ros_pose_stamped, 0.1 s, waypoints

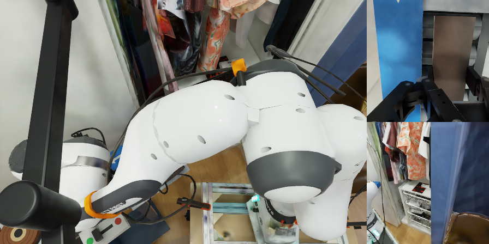R 617 3 188, -1 2 -100, -63 77 2, 45. Camera 322 146 968, 1 -45 -89, -100 -2 0
pose: {position: {x: 0.6172, y: 0.0034, z: 0.1882}, orientation: {x: 0.337, y: -0.941, z: -0.011, w: 0.003}}
gripper: {position: 0.0453}

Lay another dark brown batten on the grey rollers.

pose: {position: {x: 0.6250, y: 0.0012, z: 0.1745}, orientation: {x: 0.326, y: -0.945, z: 0.001, w: 0.000}}
gripper: {position: 0.0052}
